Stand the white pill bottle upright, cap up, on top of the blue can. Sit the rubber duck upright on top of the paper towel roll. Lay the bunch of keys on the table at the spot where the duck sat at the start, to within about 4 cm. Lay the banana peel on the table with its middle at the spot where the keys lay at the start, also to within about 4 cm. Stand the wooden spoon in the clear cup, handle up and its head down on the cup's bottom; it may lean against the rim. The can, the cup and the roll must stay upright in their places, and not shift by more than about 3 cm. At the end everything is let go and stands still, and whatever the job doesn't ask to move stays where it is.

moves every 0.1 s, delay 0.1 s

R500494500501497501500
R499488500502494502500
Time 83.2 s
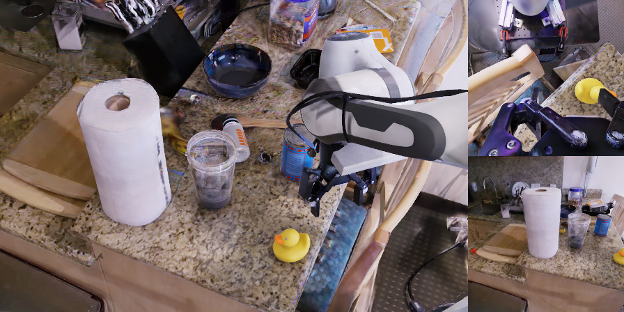C548 R550724415504595470407492463088e604628333

R497478500503488505500
R495468499505483508500
R490460497507476510500
R485456495508471513500
R478460493509467514500
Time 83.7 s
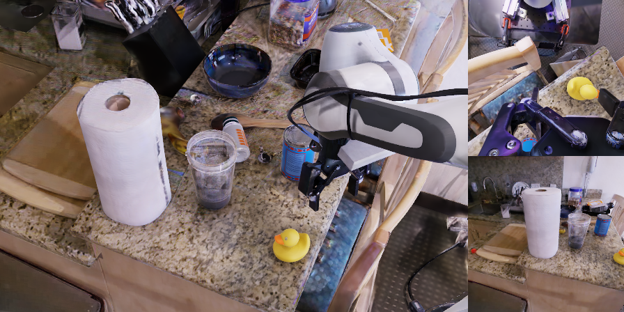C548 R547717415501597475416488447088e606628330

R473466491509465515500
R468479490509464515500
R463490492510464517500
R465506494510464517500
R469519494510464517500
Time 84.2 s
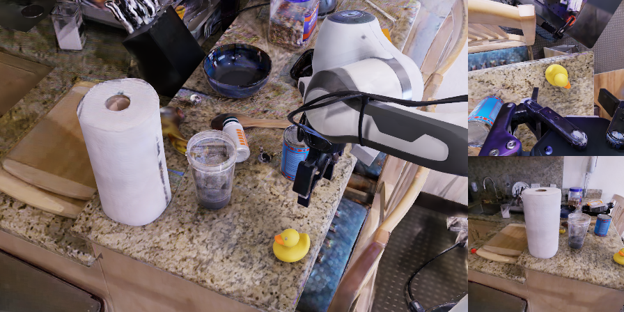C548 R536708413493599486450485415088e613630326

R479531495509464517500
R488537496509464518500
R499539497509466518500
R506538498509468518500
R511533498508472516500
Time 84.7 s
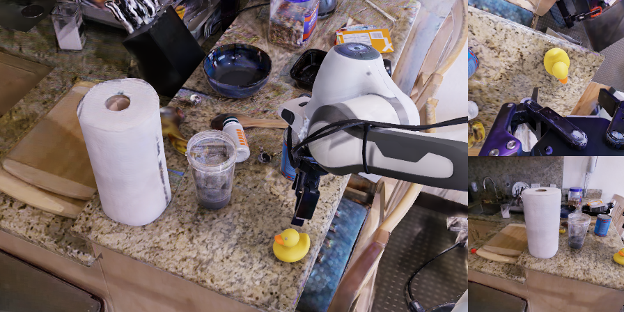C548 R530720413480598491495489401088e619631328

R512528498507475514500
R511520498506481512500
R509515499505485510500
R504507498504491508500
R500502498503494506500
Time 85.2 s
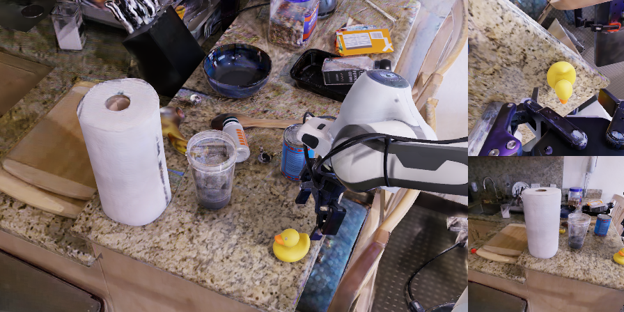C548 R536731413471595490522496403088e625633329

R498498498503497504500
R497497499502498503500
R497497500502498503500
R497498500502499503500
R498499500501499503500
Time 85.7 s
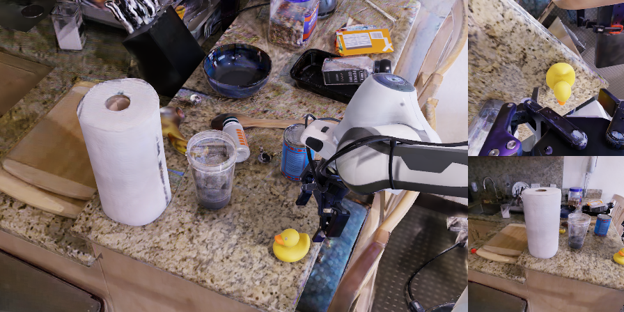C548 R536731413469595490525498403088e627634329

hold
hold
hold
hold
hold
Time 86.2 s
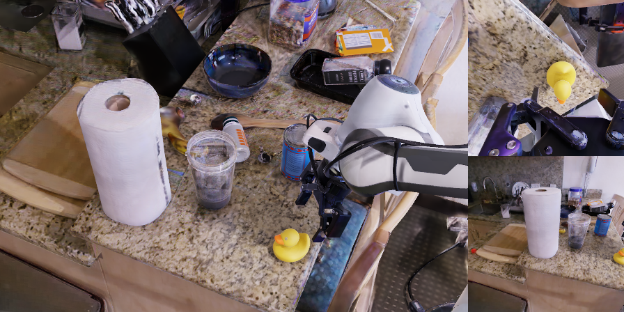C548 R536731413467594491526500403088e628635328

hold
hold
hold
R497508500500499499500
R495516500
R491530499500497499500
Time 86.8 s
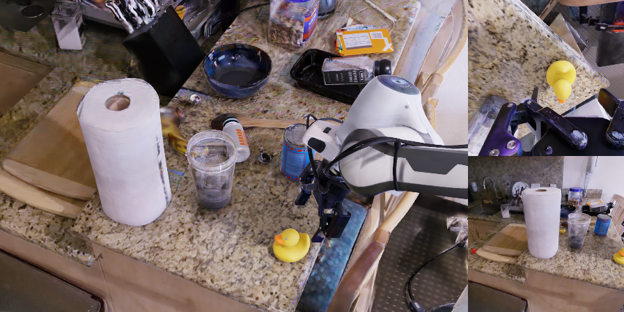C548 R535731413466594491526500404088e628634329

R488540499500497499500
R488542499499497499500
R489540499
R492532501
R493525502
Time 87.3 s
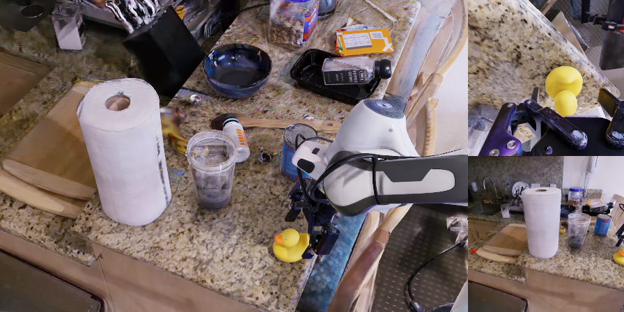C548 R531743411466594490529500404088e624631336

R496515502500500498460
R498508502500500499460
R499504502500500499460
R499501502500500500460
R499501502500500500460
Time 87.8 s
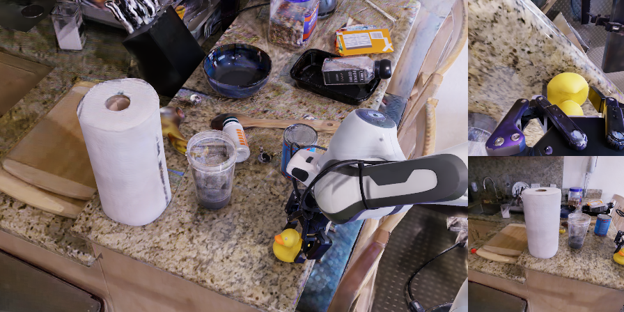C548 R530748411467594490529500404062e620630340

R499501501500500499460
R499501501500500499460
R499501501500500499460
R499501501
R499501501
R499501501
R499501501
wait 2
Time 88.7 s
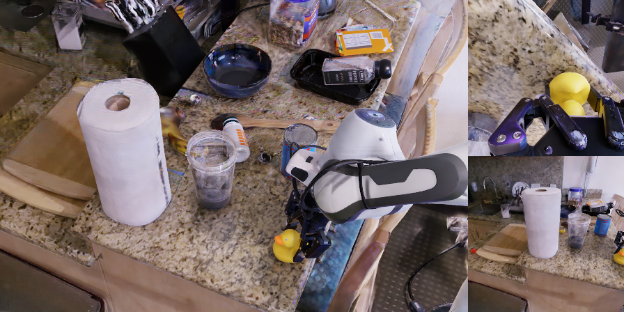C548 R530748411467594490529500404058e620630340

hold
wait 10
R501491500
R501481500
R498461501
R497442502
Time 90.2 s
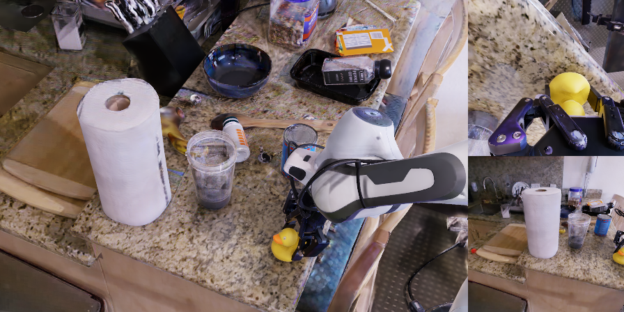C548 R528747412467594490530500405058e619630340

R490422505500502500490
R486409507500504500490
R480405509500504500490
R476406511500505499490
R472411515500505498490
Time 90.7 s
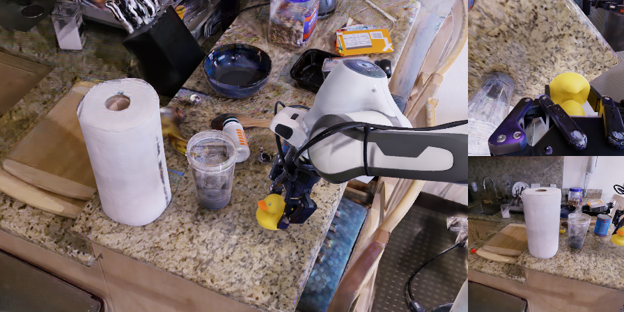C548 R519720414465593490528500404058e621631336

R467415517500505497490
R460420521499505497490
R454424523499505497490
R448429527498505496490
R443432529498505497490
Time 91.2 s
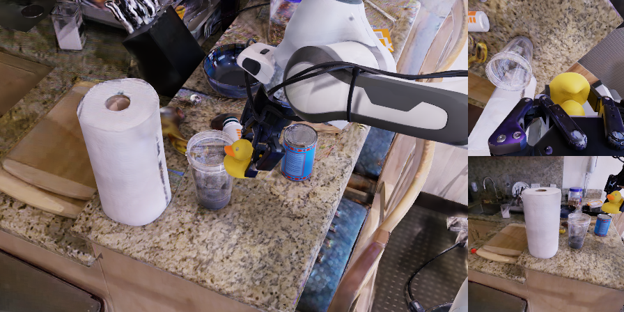C548 R503690420464593494523502403058e613628341

R438437532498505497490
R434440534498506497490
R429448537498506497490
R426454539498505498490
R424465542498505498490
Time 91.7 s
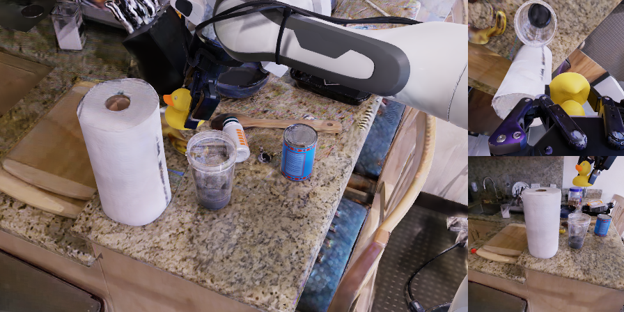C548 R477671430465593495518502402058e590627354

R423474544498504498490
R431485541499504498490
R438492539499503498490
R462500529
R484506520
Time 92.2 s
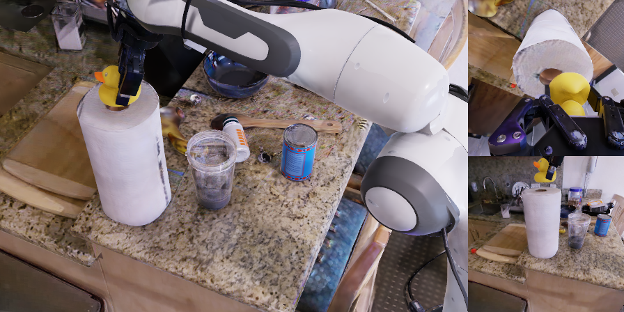C548 R448671442466594494516500401058e563638371

R502505513
R510500508
R513495506501503502490
R514496504501502502490
R515495503
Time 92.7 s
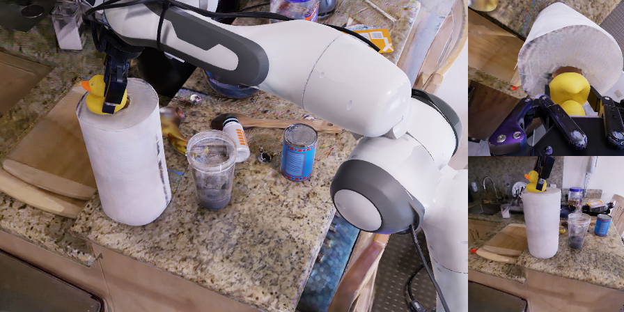C548 R442679445468594494516500401058e555643376

R517493502
R518493502
R518493502
R517493502
R516493502
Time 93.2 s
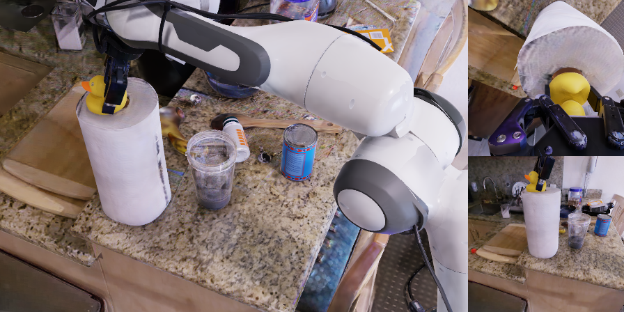C548 R443679445467594495515500401058e557642375

R513494502
R510495501
R505497500
R501498499
R498499499
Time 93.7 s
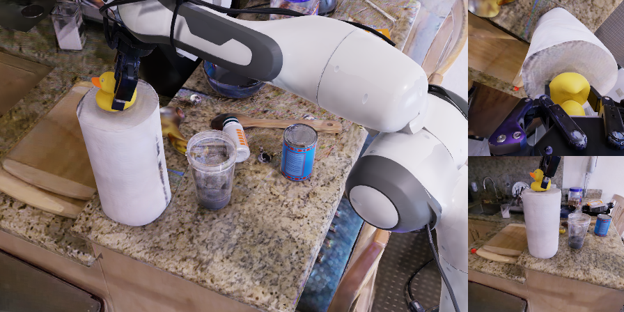C548 R447678446466594495514500401058e560640374

R497499500
R498499501
R498499502
R498499502
R498499502
R498499502
R498499502
R498499502
R498499502
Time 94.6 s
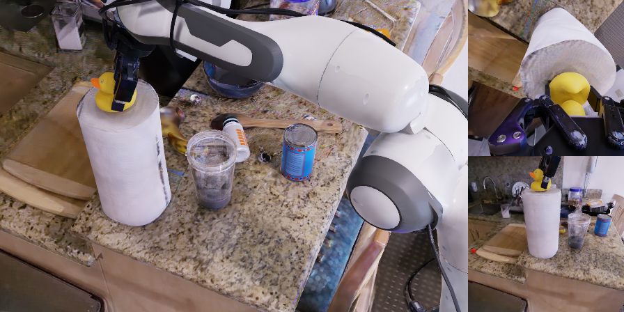C548 R447678446466594495515500401058e560640373

R498500502
R499501501
R499502501
hold
hold
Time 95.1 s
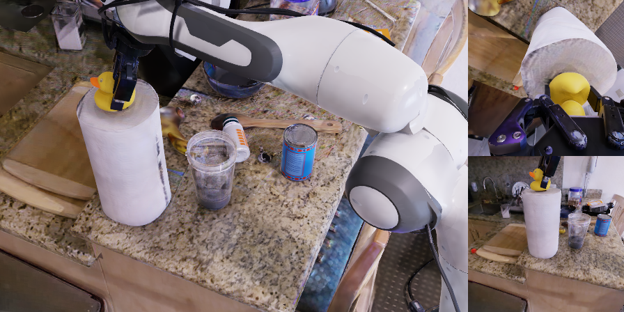C548 R447677446466594495515500401058e560640374

hold
hold
hold
hold
R500499499499501500531
R500499499499501500531
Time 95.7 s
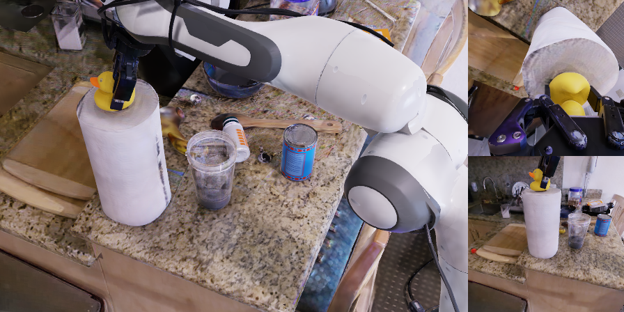C548 R446678446466594495515500401058e559640374

R500499499499500500531
R500500499499500500523
R501501499499500500513
R501501498
R501501498
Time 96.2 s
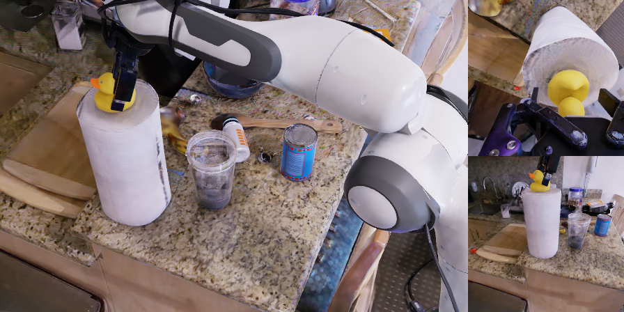C548 R446677446466594496514500401089e559640374

R501500498
R501500498
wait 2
R503492499
R506483500
R516473503
R524466505
R542479511
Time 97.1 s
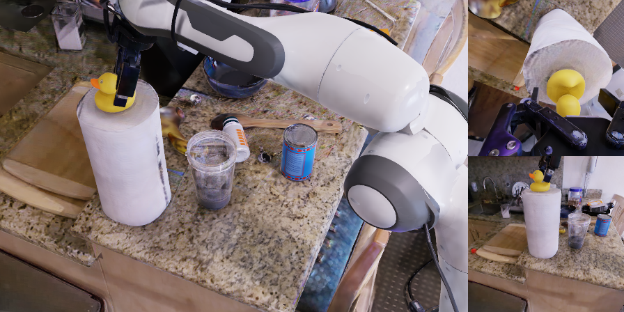C548 R449673446467594495514500401089e560640374

R556494515
R569512518500498501489
R579525518500497501489
R581534517500497502482
R580540515500497502492
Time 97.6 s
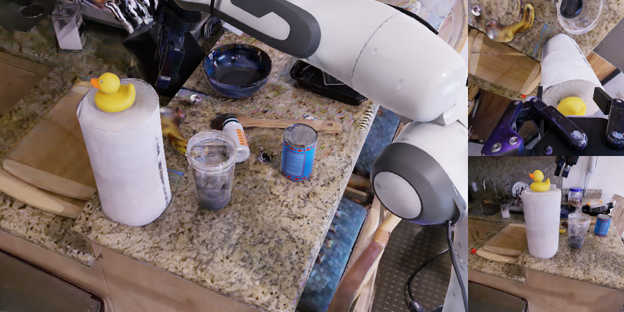C548 R470673456468595495512499401077e570635372

R576546513501498503484
R572550513501498503492
R567556513501502496484
R563560514501507488492
R555566515502512479490
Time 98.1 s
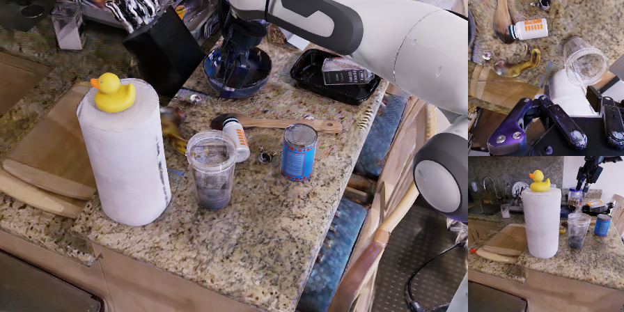C548 R498689465471595494509496401056e581630368

R548570517502516473500
R535572518502518472500
R525573520502518472500
R512567518502514476500
R503559517502511480500
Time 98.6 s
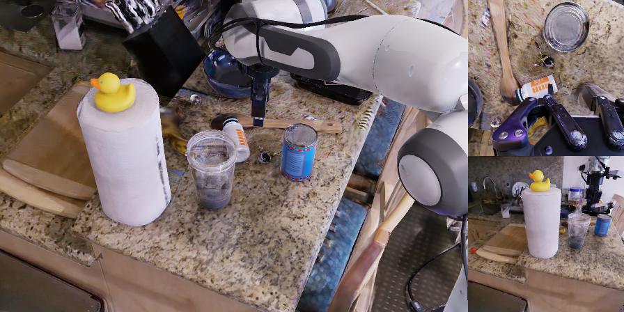C548 R515715470502600494487494401049e577633372

R497543515503507486500
R494530514503505490500
R495515511504502494500
R496505509504501496500
R497499507503500498500
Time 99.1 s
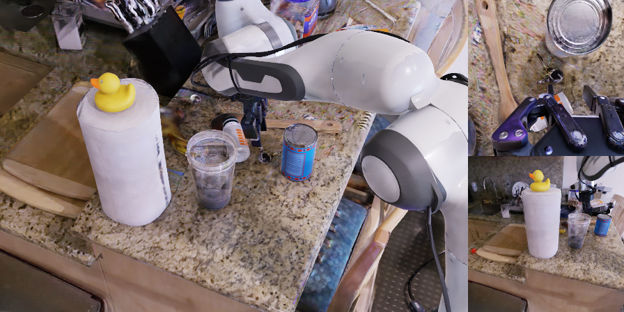C548 R516731473517598492476497403049e568638379

R498498505503499499500
R499498504503499499500
R499500503502498498500
R499500503
R498500502
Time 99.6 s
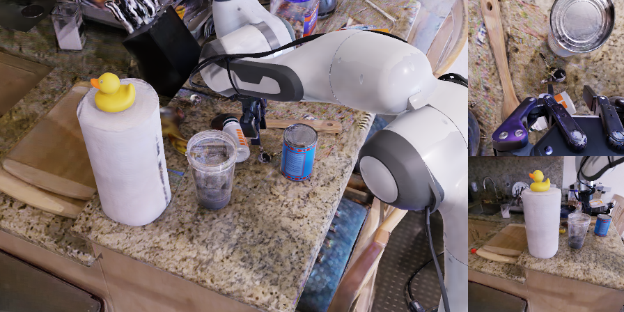C548 R515730474518598494476499403049e567639379

R499501502
R500501502
R500501502
R500501502
hold
hold
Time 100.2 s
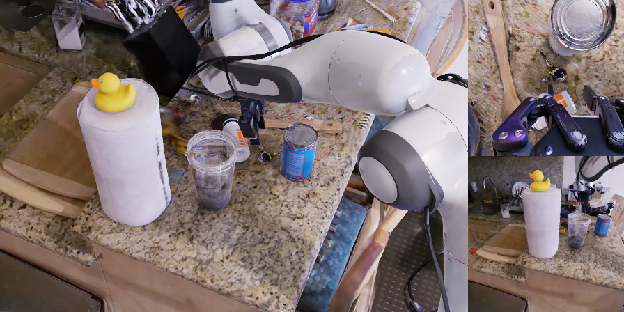C548 R515730475519598495477500403049e567639380

hold
hold
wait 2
R502508500500498501500
R505516501500495500500
R509530501500493500500
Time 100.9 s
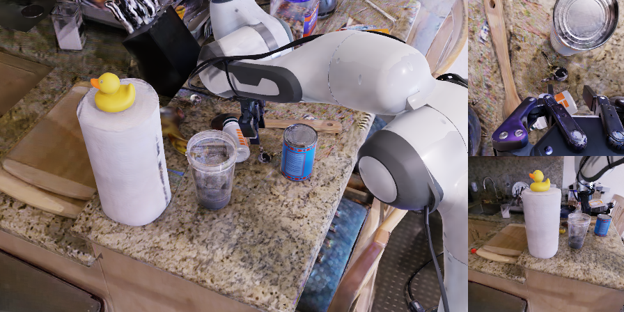C548 R515731475519598496477500403049e567639380

R513541499499491500500
R513542497499493500500
R513539495499495500500
R510530494499496501500
R509522494499497501500
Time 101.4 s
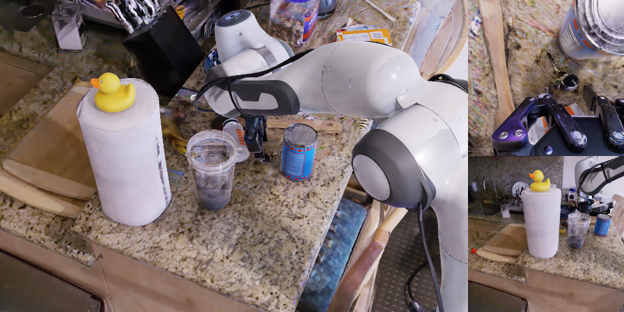C548 R518744477520598497483500402049e566641382

R507513494500497501460
R505506495500497501460
R504502495499498501460
R504500495499498500464
R504500495499498500473
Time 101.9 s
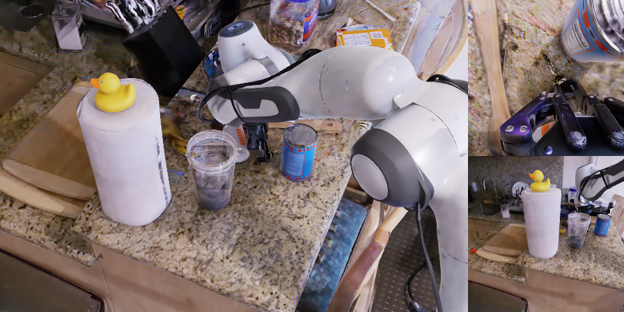C548 R518748477519598497483500401027e566641382

R504501495499498500473
R504501494499498500473
R504501494
R504501495
R503501496
